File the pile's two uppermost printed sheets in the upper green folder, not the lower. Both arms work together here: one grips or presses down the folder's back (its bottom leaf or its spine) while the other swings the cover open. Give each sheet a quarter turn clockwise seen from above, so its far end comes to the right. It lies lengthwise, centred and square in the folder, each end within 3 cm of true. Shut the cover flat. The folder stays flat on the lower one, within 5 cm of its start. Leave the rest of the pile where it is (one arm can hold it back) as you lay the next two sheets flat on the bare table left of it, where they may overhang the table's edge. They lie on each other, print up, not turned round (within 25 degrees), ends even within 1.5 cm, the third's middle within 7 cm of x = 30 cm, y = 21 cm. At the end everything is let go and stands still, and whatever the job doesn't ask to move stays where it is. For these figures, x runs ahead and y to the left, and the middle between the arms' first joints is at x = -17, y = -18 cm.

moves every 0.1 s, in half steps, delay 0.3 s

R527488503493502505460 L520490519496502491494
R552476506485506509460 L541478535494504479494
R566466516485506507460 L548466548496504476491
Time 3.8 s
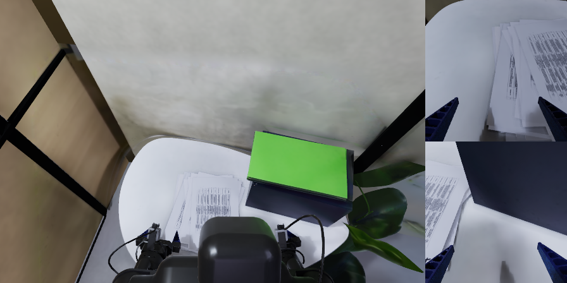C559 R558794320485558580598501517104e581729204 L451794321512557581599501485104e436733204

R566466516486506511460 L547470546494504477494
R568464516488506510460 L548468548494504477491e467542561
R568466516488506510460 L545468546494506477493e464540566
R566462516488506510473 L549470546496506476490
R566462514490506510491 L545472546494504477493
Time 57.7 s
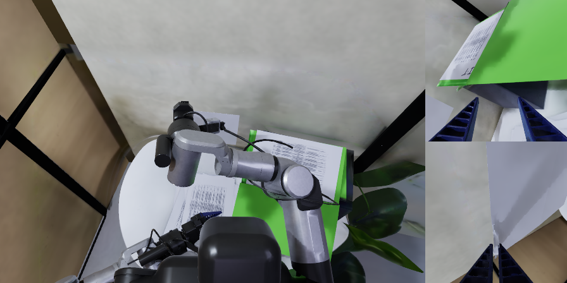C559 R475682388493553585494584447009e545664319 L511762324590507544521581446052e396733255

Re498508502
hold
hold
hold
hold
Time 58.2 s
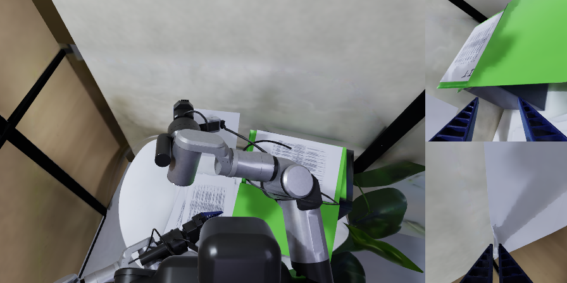C559 R475681389493552585494585448009e545665320 L511762324590507544520581446052e397734256

hold
hold
hold
hold
hold
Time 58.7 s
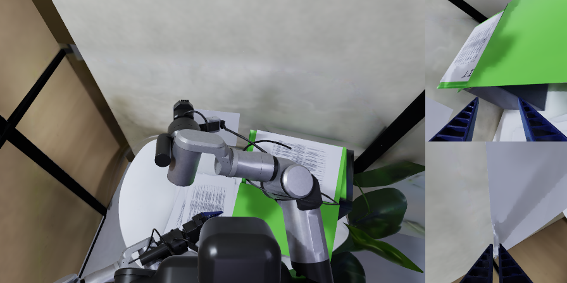C559 R475681389493551585494585448009e545665320 L511762324590507544520581446052e397734256

hold
hold
hold
hold
hold
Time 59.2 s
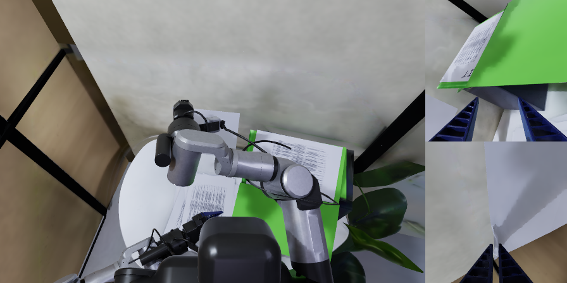C559 R475681389493552585494585448009e545665320 L511762324590507544520581446052e397734256

hold
hold
hold
hold
hold
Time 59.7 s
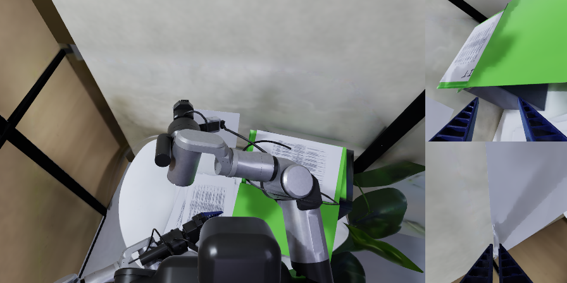C559 R475681389493552585494585448009e545665320 L511762324590507544520581446052e397734256

hold
hold
hold
hold
hold
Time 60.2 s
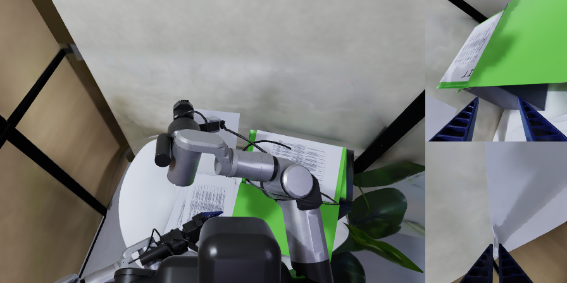C559 R475681389493552585494585448009e545665320 L511762324590507544520581446052e397734256

hold
hold
hold
hold
hold
